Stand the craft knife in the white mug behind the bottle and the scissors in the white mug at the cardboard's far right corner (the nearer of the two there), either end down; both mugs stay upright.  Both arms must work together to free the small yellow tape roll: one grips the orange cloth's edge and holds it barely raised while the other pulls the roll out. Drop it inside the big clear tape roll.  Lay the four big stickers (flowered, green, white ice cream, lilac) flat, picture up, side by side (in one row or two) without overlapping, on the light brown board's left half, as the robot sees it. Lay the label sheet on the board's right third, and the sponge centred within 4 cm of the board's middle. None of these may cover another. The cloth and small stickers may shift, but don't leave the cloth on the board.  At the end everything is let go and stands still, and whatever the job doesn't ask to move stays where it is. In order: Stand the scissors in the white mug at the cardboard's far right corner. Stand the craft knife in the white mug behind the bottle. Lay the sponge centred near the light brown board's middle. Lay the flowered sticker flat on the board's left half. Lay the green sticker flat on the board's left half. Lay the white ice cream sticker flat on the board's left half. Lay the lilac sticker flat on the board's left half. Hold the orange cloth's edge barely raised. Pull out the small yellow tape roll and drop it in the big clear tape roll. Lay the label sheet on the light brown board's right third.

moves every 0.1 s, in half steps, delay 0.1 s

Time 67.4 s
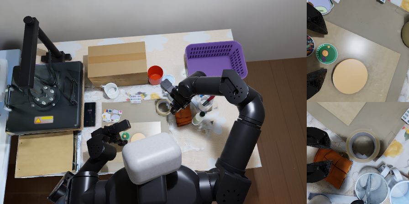C573 R532800332500600500575500566024e578671309 L456816300531594514539500408075e405755220

hold
L498502502e500500502
L495504510500504500500e499500508
L489508519500510502500e497500514
L480510531500514504500e496500522
L475514538502516504500e498500526
L469514546502518504500e496500530
L462514547500520504500e497500536
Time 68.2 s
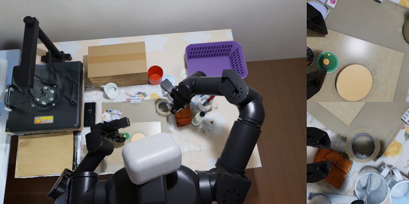C573 R532800332500600500575500566024e578671309 L453819307531595509526501403075e404755225

L458512551500522504500e497498540
L454510551498524504500e497498542
L450506550498524502500e497496544
L448500550498522502500e495494544
L446496546498522500500e495492544
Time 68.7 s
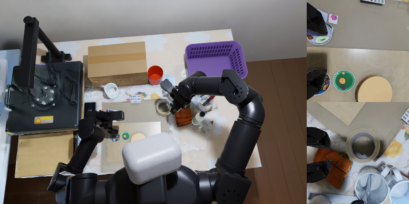C573 R532800332500600500575500566024e578671309 L442821318530595500503499400075e403754234

L449492542500522498500e495492542
L447490536500520498500e495490538
L452486531500518498500e497490538
L456484529500516496500e497490536
L462484525500516496500e497490534
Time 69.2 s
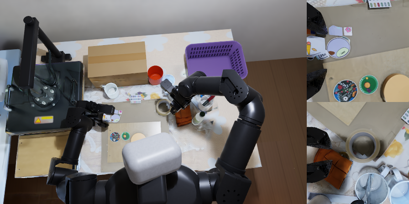C573 R532800332500600500575500566024e578671309 L430818326531595493481499402075e401751244

L466484522500514496500e498490530
L473486516502510496500e498492522
L481490513502506496500e499494514
L489494507e501498510
L496496504e502498506
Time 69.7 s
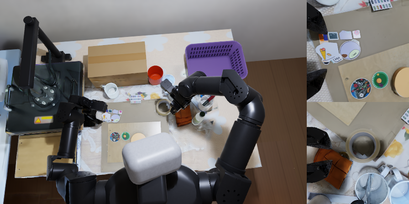C573 R532800332500600500575500566024e578671309 L424816329533594491475500403075e401750248

hold
hold
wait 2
L502520498500494500482
L504536496500490500482
L505534492498490500486
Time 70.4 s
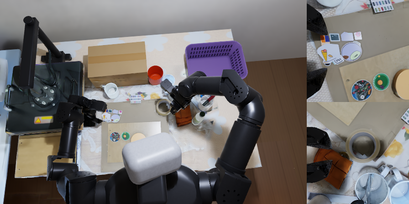C573 R532800332500600500575500566024e578671309 L425820329533594493479500402060e401750248

L502522494498496500494e484490497
L500518498e478484502
L492516495
L498512498
L500506500
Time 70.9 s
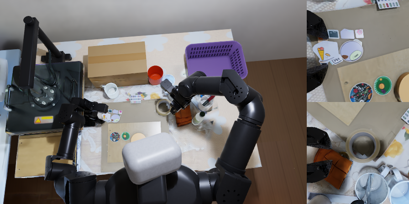C573 R532800332500600500575500566024e578671309 L425823328533594493480500402057e399749247

hold
L500502502500500500489e486490501
L500502502500500500489e486490501
L494502498500500502491
L498502498
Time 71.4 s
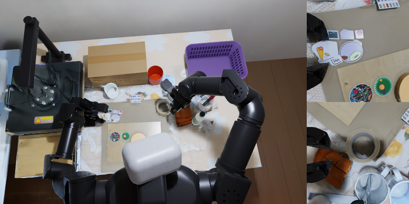C573 R532800332500600500575500566024e578671309 L425823328533594493480500402050e398748248

hold
hold
L500496498500500500506
L500490498
L500474500
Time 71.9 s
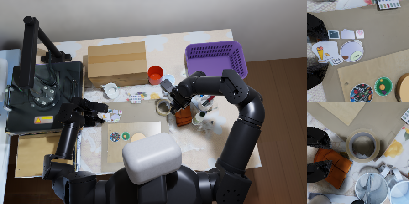C573 R532800332500600500575500566024e578671309 L425823328533594493480500402050e397747247

L500462502
L500472504e480484499
L500488502e484486499
hold
L502496502
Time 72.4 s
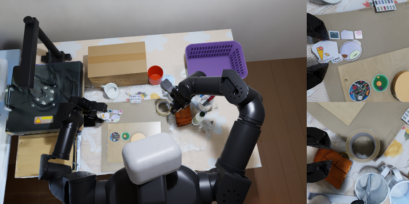C573 R532800332500600500575500566024e578671309 L425818328533594493480500402050e395746247

L502496502
L502496502
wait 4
L503500490500498500500
L508500479500494500500
L515502455500490500500
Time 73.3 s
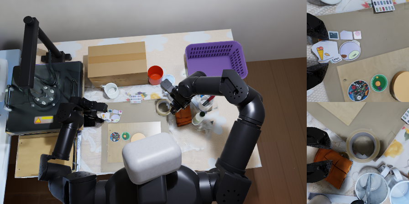C573 R532800332500600500575500566024e578671309 L426818326533594494482500402050e394746244

L519502439500488500500e477494434
L521500429500486500500e475490428
L522500425498486500500
L526500426498486500500
L523500428500486500500
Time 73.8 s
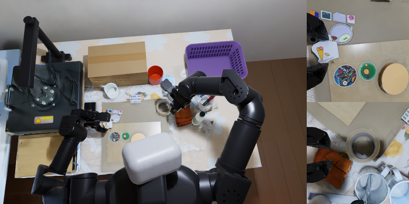C573 R532800332500600500575500566024e578671309 L432817309534594499496500400050e391745226

L523500428500486500500
L522500425500484500500
L523500428500484500500
L526500426498484498500
L527500428498486498500
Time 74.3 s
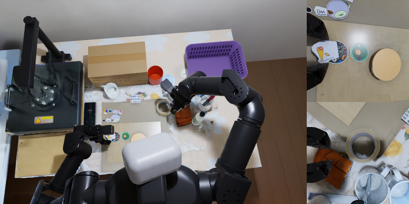C573 R532800332500600500575500566024e578671309 L437817292534594504510500401050e392743209

L525500430500486500500
L523512439500488500500
L518522447498492498500
L508518469
L503514484
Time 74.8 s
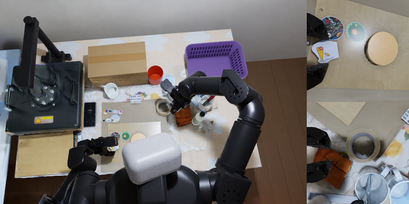C573 R532800332500600500575500566024e578671309 L441820281534594506517500401050e395741199

L503514492
L503514490
L503512492
L500508496500500500514
L500504498500500500508
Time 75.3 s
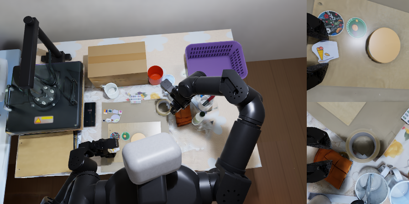C573 R532800332500600500575500566024e578671309 L441822280534594507517501402055e396741197

L500502496498500500505
hold
hold
hold
L500494498
L500486500
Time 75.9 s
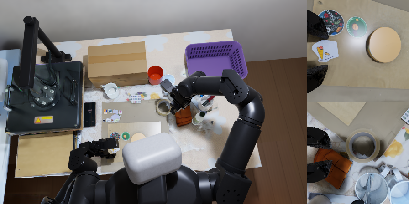C573 R532800332500600500575500566024e578671309 L442822280534594506517500401058e396741197

L499468510502500500517
L497458518502500500517
L497470514502500500513
L497488510502500500505
hold
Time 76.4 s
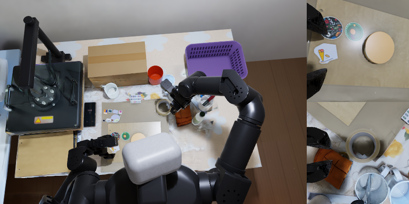C573 R532800332500600500575500566024e578671309 L442816282534594506517500402074e395741199

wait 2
L498500506e499504508
L496506522e500512524
L497514544498502500500e503524544
L499518564498504500500e505534565
L500518584500506498500e506536579
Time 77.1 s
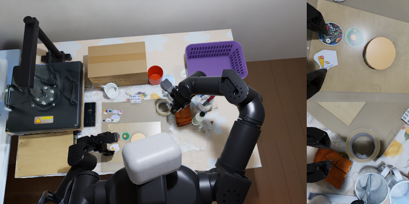C573 R532800332500600500575500566024e578671309 L441819291534594505516499401074e396745209

L501512596502506498500e507534589
L496506604502506500500e509528595
L498498604500508500500e509520599
L497490598500506500500e507510595
L496486588502506500500e506502583
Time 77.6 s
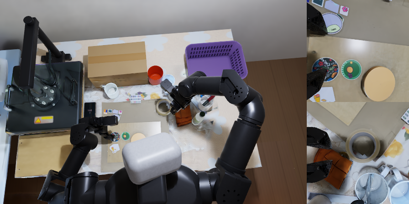C573 R532800332500600500575500566024e578671309 L439819313535594503511499401074e397750227

L497486568e505498563
L499490540e503498538
L503496516e503500516
L504500502
L504502498
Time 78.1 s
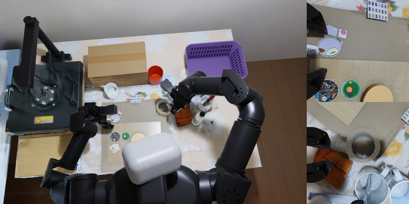C573 R532800332500600500575500566024e578671309 L439817323534594503509500400074e397750237

hold
hold
hold
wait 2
L501514514500500502483
L502526526500500502483
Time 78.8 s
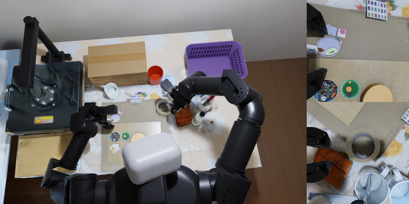C573 R532800332500600500575500566024e578671309 L439818323534594503509500400071e398750238

L504522522500500500486
L501516510500500500494
L500514502
L500512500
L500508500
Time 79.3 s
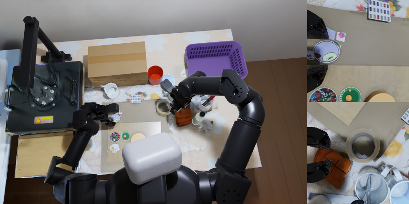C573 R532800332500600500575500566024e578671309 L439823326534594503509500400057e400751241

L500506500
hold
L500502500500500500489
L500500502500500500489
L500500500500500500491
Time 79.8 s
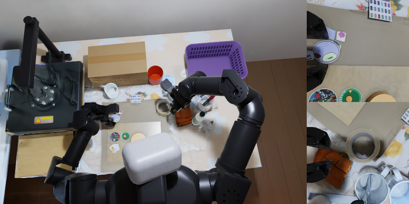C573 R532800332500600500575500566024e578671309 L439823326534594503509500400051e400751241

hold
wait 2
L500494500500500500506
L500488500
L498474500
L496464502
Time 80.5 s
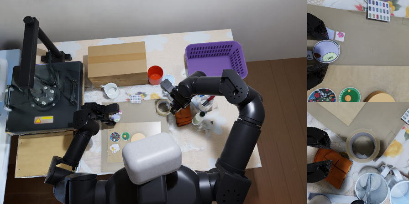C573 R532800332500600500575500566024e578671309 L440821325534594502508499400051e400751241

L496474504
L496488504e488490501
L494496502e490492501
L494498502
hold
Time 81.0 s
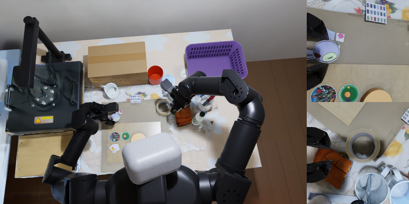C573 R532800332500600500575500566024e578671309 L440818326534594503509500400051e398750240

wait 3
L503498490
L507498480500498500500
L517500459500496500500
L520500445500492500500
L525502434500492498500
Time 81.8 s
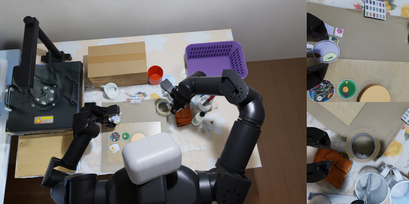C573 R532800332500600500575500566024e578671309 L443818318534594504512500401051e398750234

L527502432500494500500
L527500432500494500500
L529498434500494500500
L527500430498492500500
L527500432500492498500
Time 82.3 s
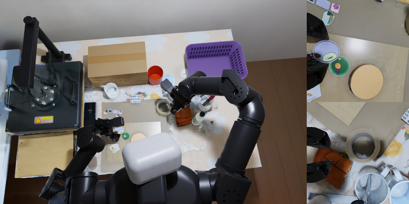C573 R532800332500600500575500566024e578671309 L448817304533594507518501402051e398750222

L529502428500494498500
L527502430498494500500
L527502432498494500500
L531504432498494498500
L526514442
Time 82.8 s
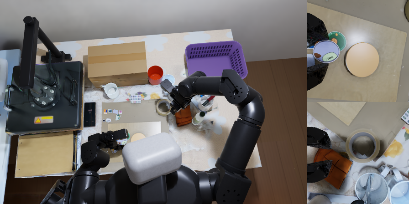C573 R532800332500600500575500566024e578671309 L455818286533594509524501403051e399749209

L524524452498496498500
L514524469
L512520479
L505514490
L503512492
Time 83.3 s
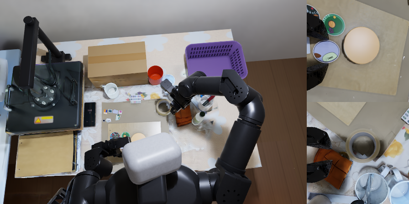C573 R532800332500600500575500566024e578671309 L457822281533594509526501403051e401748203

L502506496500500500514
L502504498500500500508
L502502498500500500505
hold
hold
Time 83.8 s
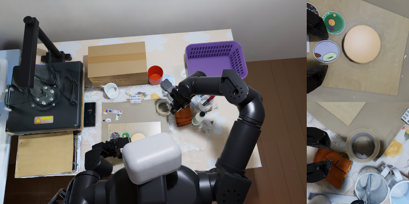C573 R532800332500600500575500566024e578671309 L457822281533594509526501403059e401748203

hold
L500494498
L500486498
L503470510
L507460521
L508446531500502500473
L510440529500502500473
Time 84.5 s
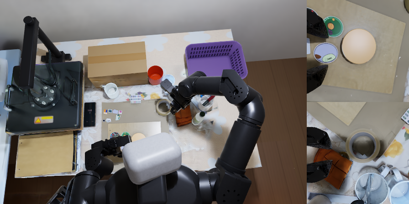C573 R532800332500600500575500566024e578671309 L458814284533594508526499403046e401749207

L506460523502500500479
L503486508502500498492
L500498500
hold
hold
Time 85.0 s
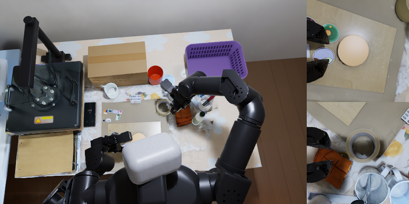C573 R532800332500600500575500566024e578671309 L459810286533594509526500403032e400750211

hold
L508498505504504500500
L516498507508508501500
L535496511518518501500
L551496512524526500500
L562496509524530500500
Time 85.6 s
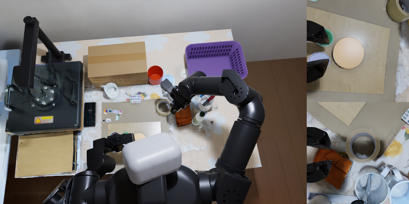C573 R532800332500600500575500566024e578671309 L467809289534592518512514402032e400750211

L563496511524530500500
L565496513526530500500
L561498515526530500500
L561498513526530500500
L561498515528530500500
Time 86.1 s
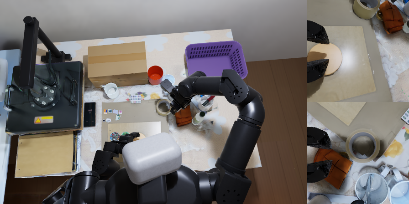C573 R532800332500600500575500566024e578671309 L481807294540587529489536407032e400750212

L563498513526530500500
L561498515526528502500
L561498517526528502500
L565498515526530500500
L563496517528530500500
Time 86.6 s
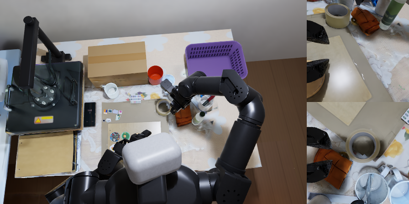C573 R532800332500600500575500566024e578671309 L497806298548579538467557425032e401752217

L563496517528530500500
L565496515526530500500
L563496517526530500500
L563498519526528500500
L561502521526528500500
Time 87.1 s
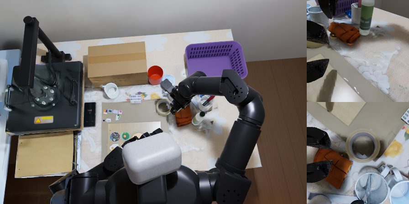C573 R532800332500600500575500566024e578671309 L512804302559569543450572452032e403754225

L559512520524526500500
L552524524524524500500
L549530522520522501500
L541532521516518501500
L533522516512514501500
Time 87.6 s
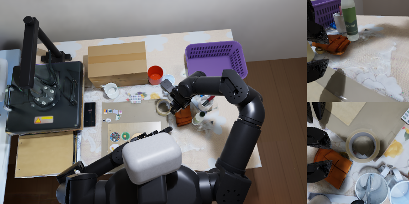C573 R532800332500600500575500566024e578671309 L525809308568560542443579478032e408757234

L525520512510510501500
L525514510508510499500
L521516508506510500500
L517512509506508500500
L516508505506506500500
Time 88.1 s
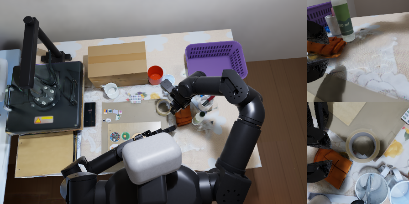C573 R532800332500600500575500566024e578671309 L530813311571558541441580489032e411758239

L512506503
L512506501502504498500
L512506503
L510508503504504500500
L512506501504504500500
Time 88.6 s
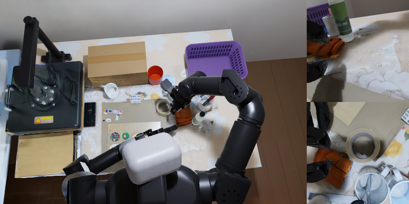C573 R532800332500600500575500566024e578671309 L532815312572556541441580493032e413758241

L508504499
L506500498
L504500498
L504500498
hold
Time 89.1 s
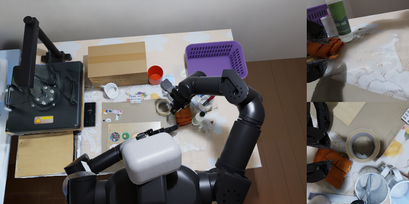C573 R532800332500600500575500566024e578671309 L533815312572556541441580494032e414759242

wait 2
L508506505
L513512509
L519514511
L521512512
L519510511
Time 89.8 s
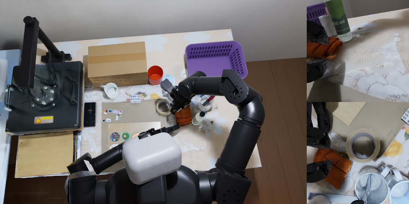C573 R532800332500600500575500566024e578671309 L536817314572556540441580494032e417759244

L512506507
L510504507
L512502505
L510500505
L500504502500502500468
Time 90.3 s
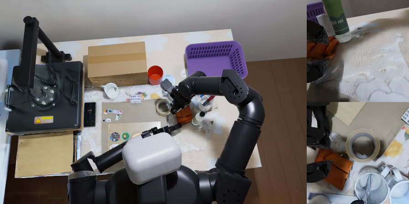C573 R532800332500600500575500566024e578671309 L539818315572556540441581494032e420760245

L494508502500500500468
L490508501500500500477
L488510499500500500491
L490508499500500502491
L494506500500498502491
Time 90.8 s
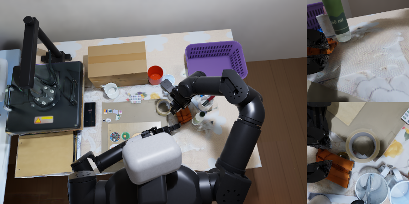C573 R532800332500600500575500566024e578671309 L538819316573555540441581495010e420760246

L496504498
L496504498
L496502498
L496502498
hold
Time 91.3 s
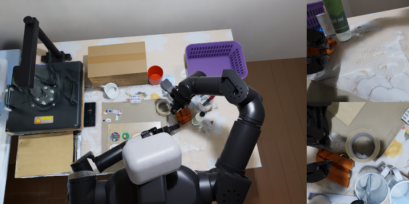C573 R532800332500600500575500566024e578672309 L538820315572556540441581495010e420760245

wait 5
R498506500 L502498502500500498491
R498512500 L504498504500500494491
R498514498 L506496506500500494491
R498512498 L504496506500498494491
R498512498 L508494507502498494491
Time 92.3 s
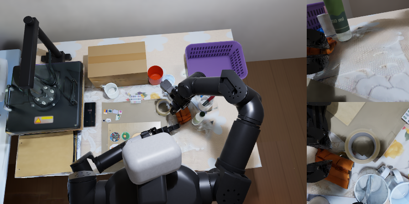C573 R531803332499600500575500566024e577673309 L538819316574553541444583495010e420760245

R500512500 L508494507502498494491
R500512500 L508494507500500494491
R500510500 L506494504501500492491
R500512498 L508492507503500492491
R500512498 L508492507502498494491
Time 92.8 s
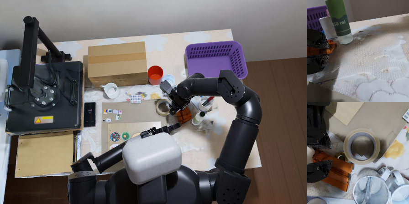C573 R531805332499600500575500566024e576674310 L539819317576549542448585495010e420760245

R500512498 L508492507500498494491
R500508498 L506494504
R500508498 L504494506
R500510498 L506494506502500496491
R502512498 L508492507502500494491
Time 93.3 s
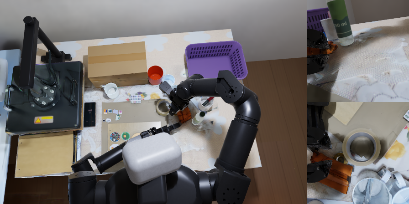C573 R530807331499600500575500566024e576676310 L540818317577547543450587495010e421761244

R502512500 L506494504500498494491
R502510500 L506494504
R500506500 L504494504
L504494504
L504494504
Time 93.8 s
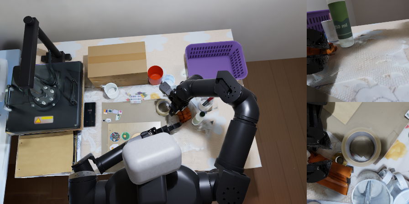C573 R530808331500600500575500566024e575677311 L540818318578545543452588495010e421761244

L504494504
L502496502
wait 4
R500512500500498500500
R500524500500494500500
R500530498498494500500
